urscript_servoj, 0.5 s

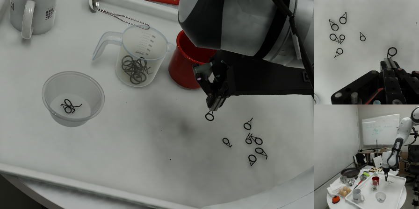R joints -2 24 0 -142 -5 167 -16, 469 -6 83, 0 -1 -100, -34 94 -1, 1. Camera -93 177 705, 64 -11 -76, 14 -95 26
servoj([-0.0301, 0.4249, 0.0059, -2.4702, -0.0856, 2.9084, -0.2708])
rq_move(252)

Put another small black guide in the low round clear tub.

servoj([-0.0467, 0.4067, 0.0207, -2.4820, -0.0804, 2.8943, -0.2718])
rq_move(255)
